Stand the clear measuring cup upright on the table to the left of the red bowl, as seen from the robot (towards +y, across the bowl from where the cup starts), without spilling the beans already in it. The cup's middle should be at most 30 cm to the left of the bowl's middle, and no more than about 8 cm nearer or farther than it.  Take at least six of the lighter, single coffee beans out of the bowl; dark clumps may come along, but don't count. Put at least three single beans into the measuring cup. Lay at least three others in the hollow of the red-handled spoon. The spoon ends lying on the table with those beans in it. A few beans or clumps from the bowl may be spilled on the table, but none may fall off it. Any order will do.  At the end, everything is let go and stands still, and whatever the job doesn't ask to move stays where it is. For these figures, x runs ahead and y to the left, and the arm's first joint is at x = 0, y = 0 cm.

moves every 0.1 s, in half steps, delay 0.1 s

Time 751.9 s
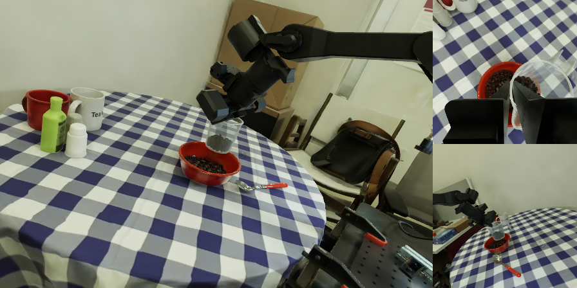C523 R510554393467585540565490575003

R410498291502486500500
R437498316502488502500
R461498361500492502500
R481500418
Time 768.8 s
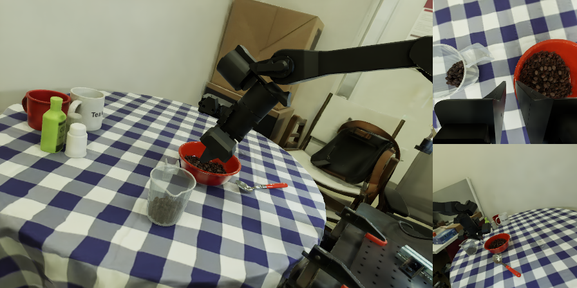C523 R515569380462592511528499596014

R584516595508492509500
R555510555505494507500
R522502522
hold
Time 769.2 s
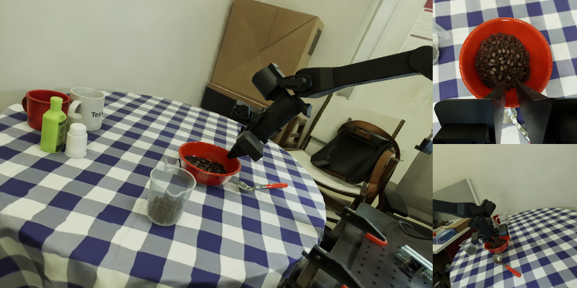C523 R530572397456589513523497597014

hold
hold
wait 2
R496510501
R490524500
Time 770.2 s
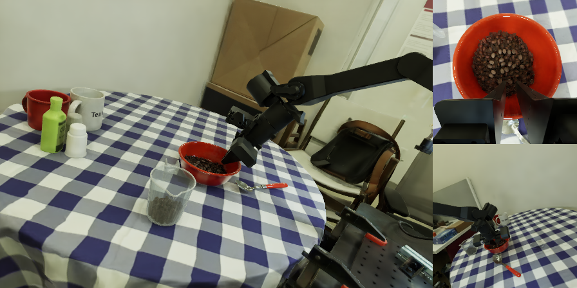C523 R527577397455589513522497597014

R491520506
R488528502
R486526502
R492518503
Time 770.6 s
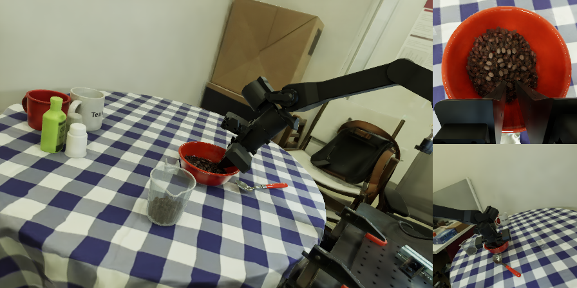C523 R526581398455589513523497597014

R498508502
R500506502
R500506500
R500508500
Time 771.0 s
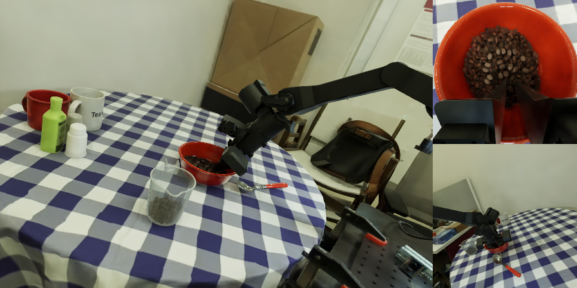C523 R525583398455589513523497597014

R500504500
R502504500
R500502498498500498495
R498500500498500500495
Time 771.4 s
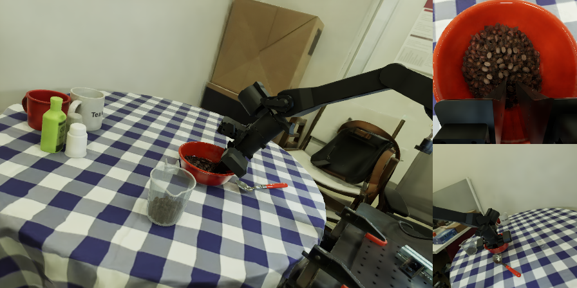C523 R525584398455589513523497597014

R500500502500500500495
R502502500500500500495
R500502498500500500495
R500502498500500498495
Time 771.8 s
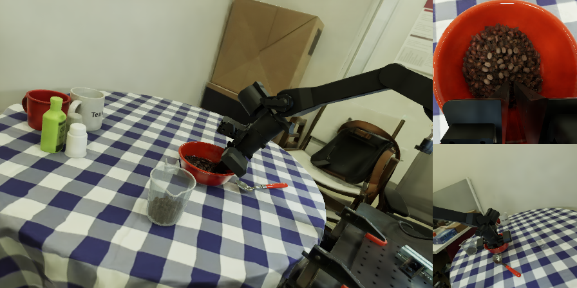C523 R525584398455589512523498597006

R500500500500500498495
R500498502500500500495
R504488499500500500509
R509480496
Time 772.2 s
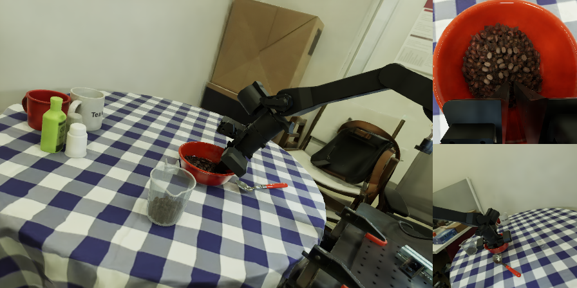C523 R525584398456589512523498597006

R511472494
R512472498
R508476497
R509476496
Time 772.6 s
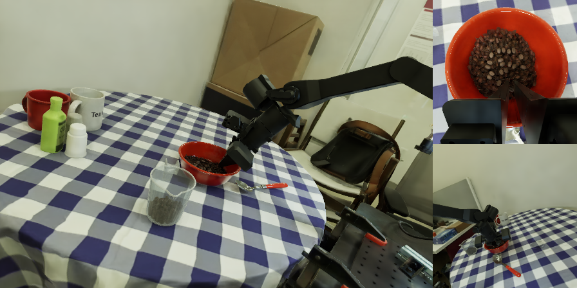C523 R527579397456589512523498597006

R511474496
R511472496
R509472496
R509478496
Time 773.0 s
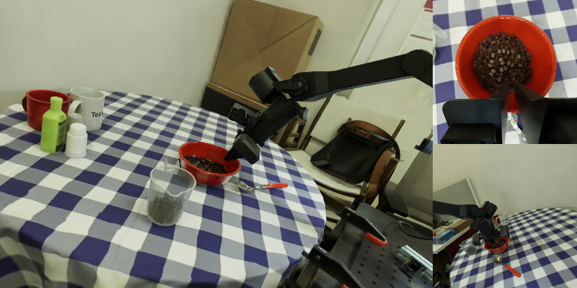C523 R529573397456589512523498597006

R504486499
R502494502
hold
hold
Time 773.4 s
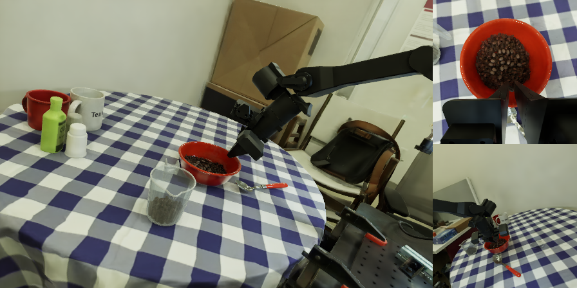C523 R529571397456589512523498597006

hold
R488496488
R460492460495502495500
R429488421490506490500
R405478389491510485500
R403476365493510483500
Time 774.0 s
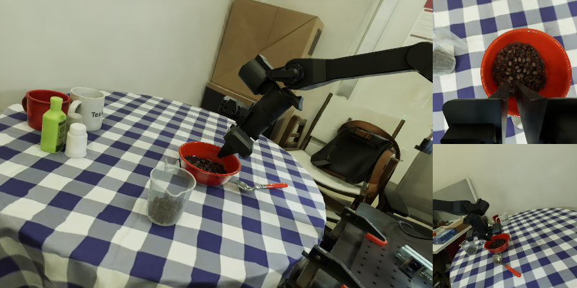C523 R520569386461591510525500597006

R413476351495510481500
R430476358497510484500
R453480382500510488500
R475488427501508492500
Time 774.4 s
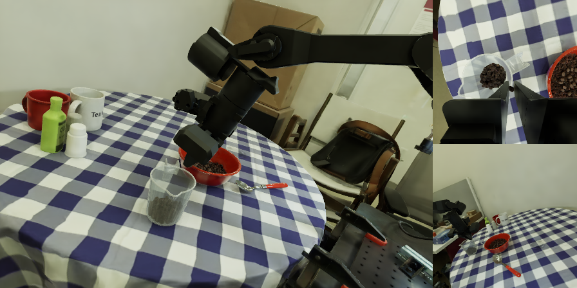C523 R504564358472596510531499595006

R491496473
hold
R503500504
hold
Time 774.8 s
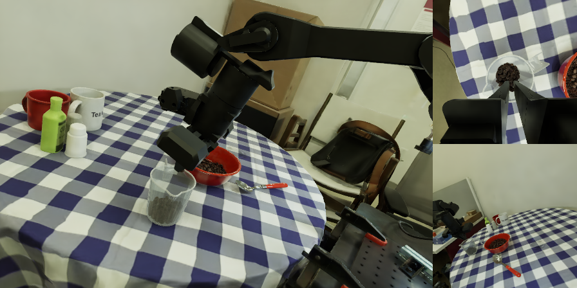C523 R501563351475596511533498594006

hold
hold
hold
R496512503
R491522504
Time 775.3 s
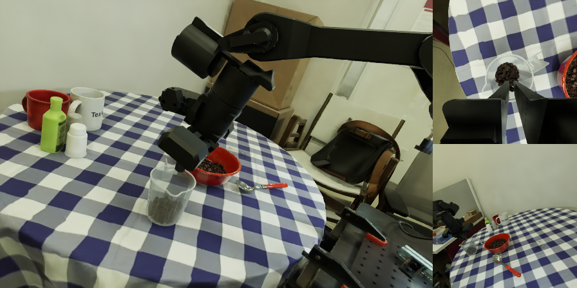C523 R502563352475596511533498594006

R489530504
R491530504
R492520503
R492522501
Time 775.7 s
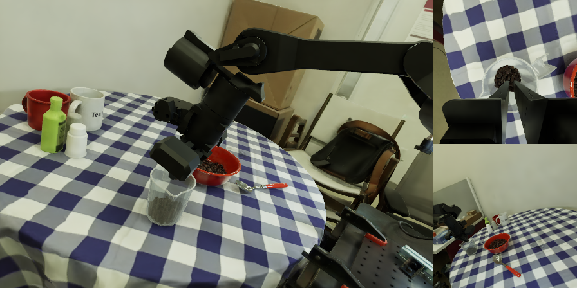C523 R500569352475596511533498594006

R490524502
R489526504
R491526504
R492522503
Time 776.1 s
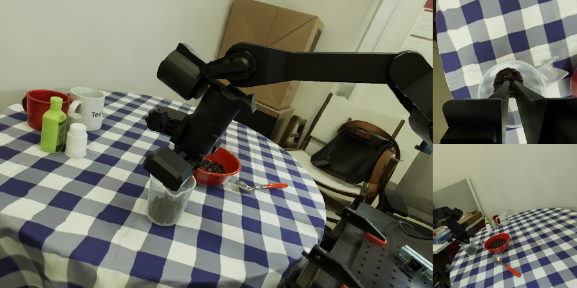C523 R498574353475596511533497594006

R496510501500500502514
R498502500500500502510
hold
R500500500500500500495
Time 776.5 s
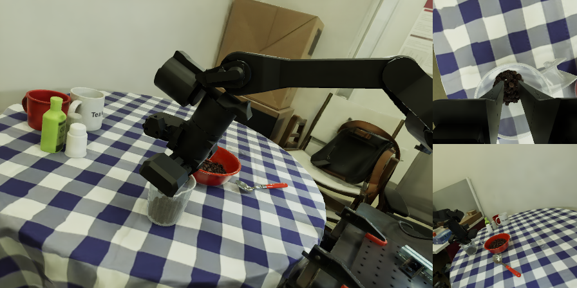C523 R497576353475596511533497594020

R500500500
hold
hold
hold
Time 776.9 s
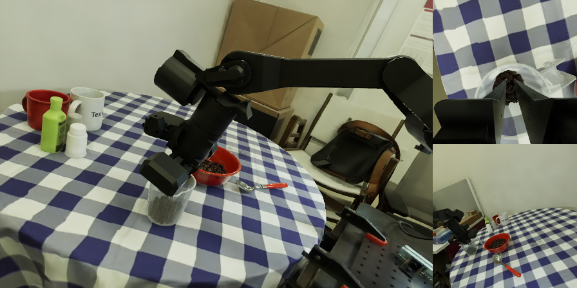C523 R497576353475596512533497594014

R502488500
R506478497
R508470499
R508470499
R506480499
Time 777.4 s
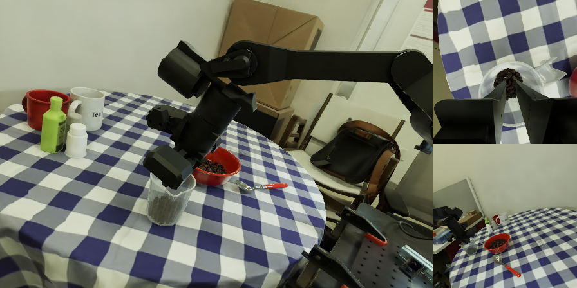C523 R498572353475596511533497594014

R506480497
R508476497
R508470499
R508470499
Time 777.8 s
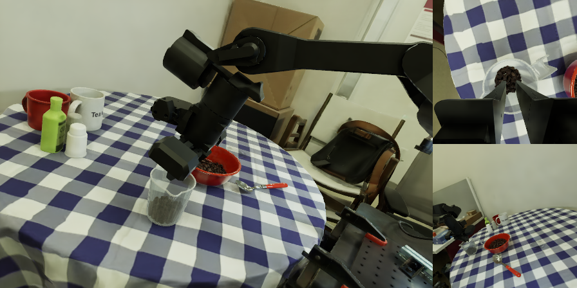C523 R500567352475596511533497594014

R506482497
R502492500
hold
hold
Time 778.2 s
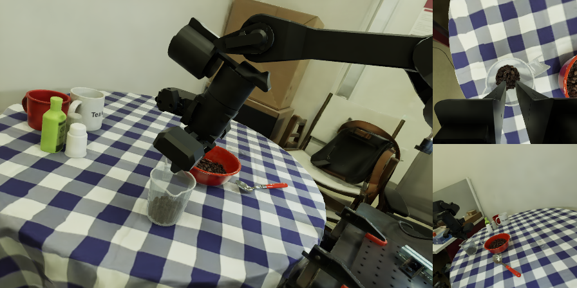C523 R500564352475596512533497594014

hold
R504500509500502500500
R513504538503508504500
R528510576504520509500
R547518603506528511500
R566518618506532513500
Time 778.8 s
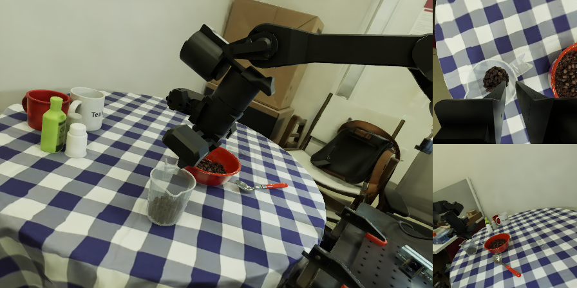C523 R503565359473595514538497592014

R580518618507534515500
R588520608509534515500
R587518588508530513500
R575514566506524509500
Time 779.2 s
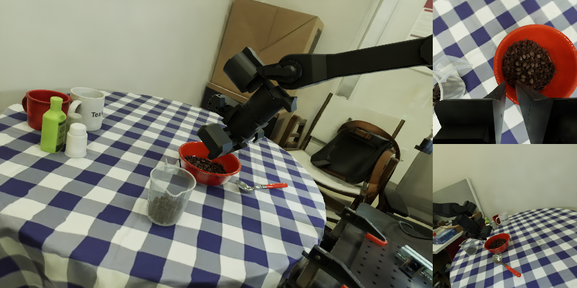C523 R517568383468591526559498580014

R547506538503516506500
R519502515502506502500
hold
hold
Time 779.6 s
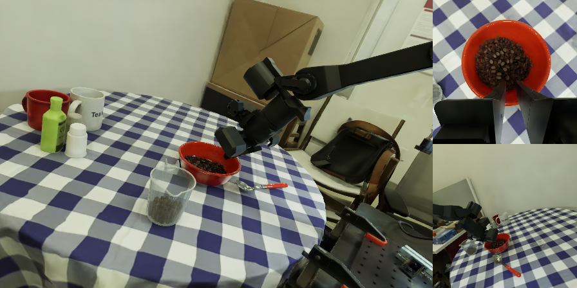C523 R527570392468589532569498573014

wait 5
R496512501
R493522505
R491528508
R490526510
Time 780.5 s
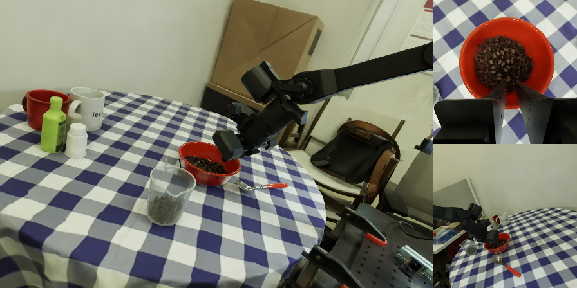C523 R526573392468589532568498573014

R491520508
R493522507
R491522508
R492526510
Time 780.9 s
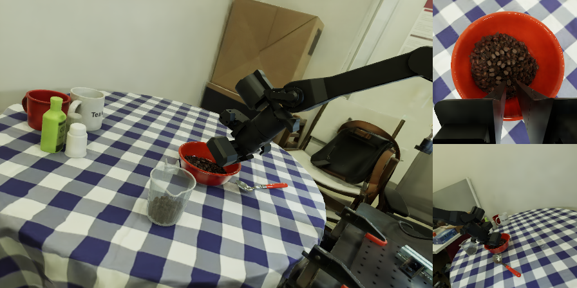C523 R525577393468589533568498573014

R490526510
R491520508
R496514503
R498508500
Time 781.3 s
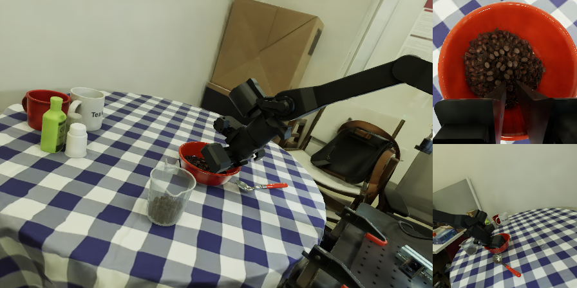C523 R523583395468589532568498573014

R500508500
R500506500
R500504500
hold
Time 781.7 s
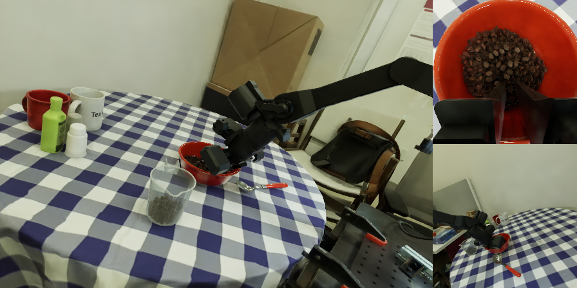C523 R523584395468589533568498573014

R500500500500500502495
R500500500500500502495
R500500500500500500495
R500500500502500500495
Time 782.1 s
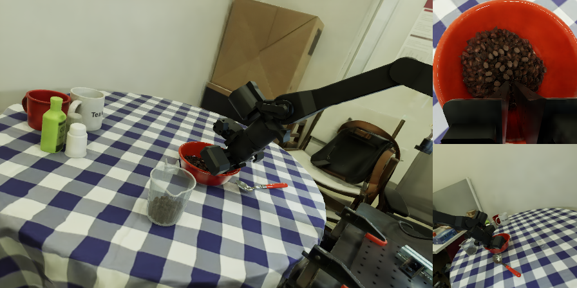C523 R523584395467589533568498573005

R500502500500500500495
hold
hold
hold
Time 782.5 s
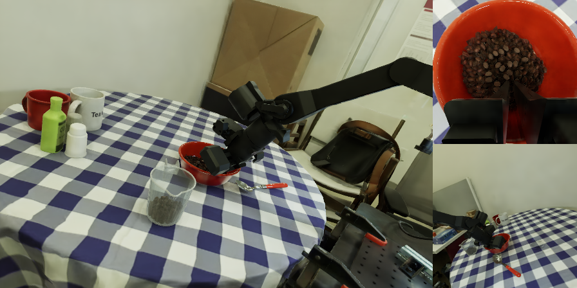C523 R523584395468589533568498573004

R504488497500500500509
R507478493
R509472492
R508472490
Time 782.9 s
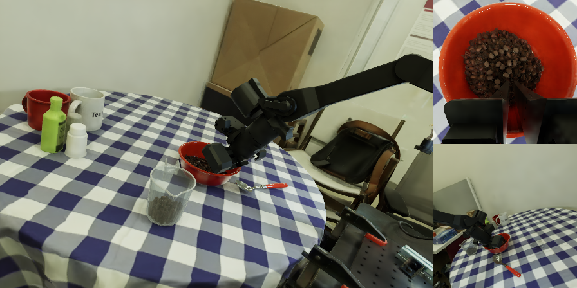C523 R524582395468589533568498573004

R507476495
R507476493
R509474492
R509470492
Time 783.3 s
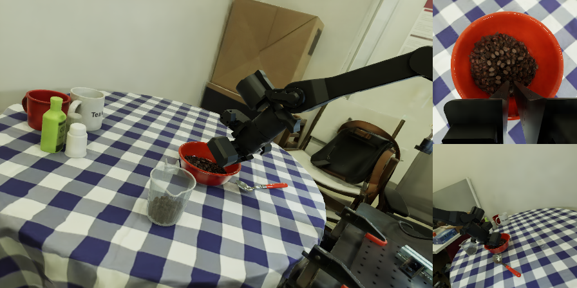C523 R525577393468589533568498573004

R509472492
R507476493
R503488495
hold
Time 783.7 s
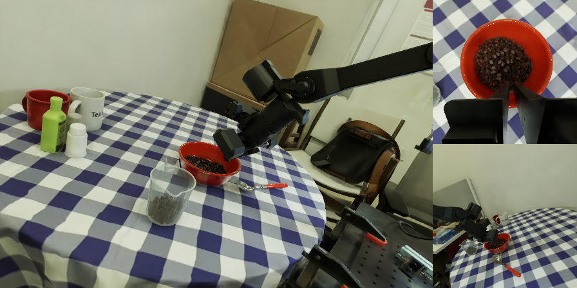C523 R527571392467589533568498573004

hold
hold
R482494479500494498500
R436482424499476496500
R390468359497456494500
